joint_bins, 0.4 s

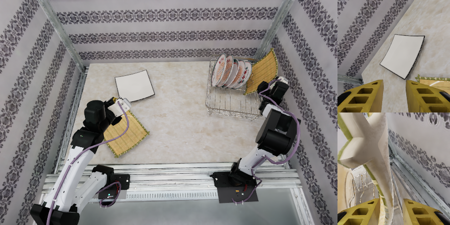R joints -30 99 54 22 -11 18, 449 -520 146, 88 -28 -39, -43 -83 -36, 23. L joints -12 46 46 -25 0 46, 289 229 257, 87 -23 -43, -48 -59 -65, 23. Camera -160 5 952, 49 0 -87, -2 -100 -1

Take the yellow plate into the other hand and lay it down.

128 128 128 129 128 128 62 128 128 128 128 128 128 62
